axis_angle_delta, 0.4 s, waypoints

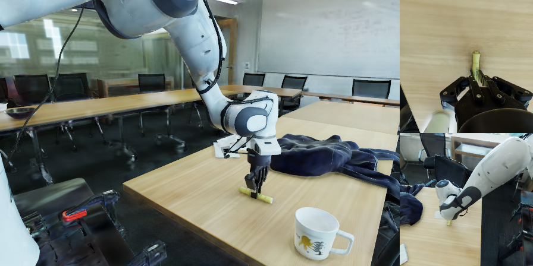R 682 64 15, 0 0 -100, 98 21 0, 22. Camera 72 -384 451, 60 74 -29, 78 -63 1

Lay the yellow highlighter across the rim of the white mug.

position: -0.2 -0.2 2.5; rotation: -0.95 -0.21 0.21 0.5; gripper: 0.0
